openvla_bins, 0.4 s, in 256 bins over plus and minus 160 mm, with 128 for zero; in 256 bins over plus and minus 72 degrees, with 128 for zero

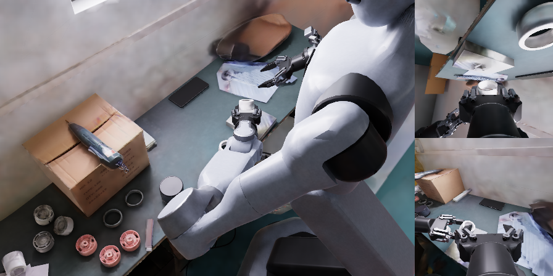R 184 -206 1315, -80 29 52, 18 -72 67, 90. L 137 -111 1320, 10 -48 87, -99 1 12, 53. Camera 1018, 0 -68 -74

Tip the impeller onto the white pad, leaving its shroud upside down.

128 128 128 128 128 128 255 99 154 101 134 126 129 123
